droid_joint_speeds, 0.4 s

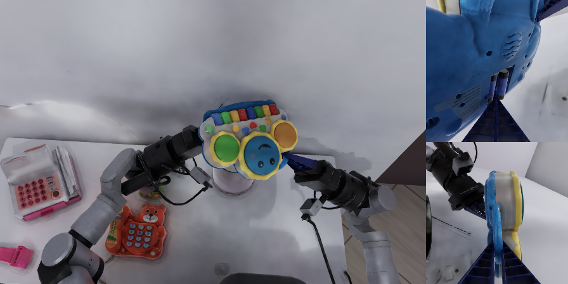R joints -37 -35 6 -72 -152 70 77, 466 -100 255, 14 88 45, -28 -40 87, 11. L joints -54 48 -38 -75 10 -48 129, 522 32 304, 26 -86 44, 35 -34 -87, 0. Camera 48 50 1053, 49 3 -87, 6 -100 1

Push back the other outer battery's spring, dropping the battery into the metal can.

[0.00, 0.00, 0.00, 0.00, 0.00, 0.00, 0.00, 1.00, -0.07, 0.00, -0.03, 0.09, -0.01, -0.03, -0.05, 1.00]
